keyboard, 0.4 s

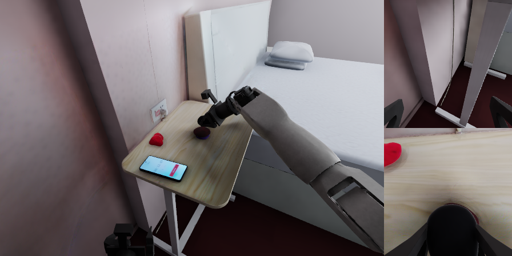R 52 440 667, -64 68 36, 48 0 88, 43. L -178 615 301, 1 33 94, 100 0 -1, 89. Base. Camera 520, 0 58 81, 100 0 0

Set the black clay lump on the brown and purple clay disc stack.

R> a7 f27 w11 x5
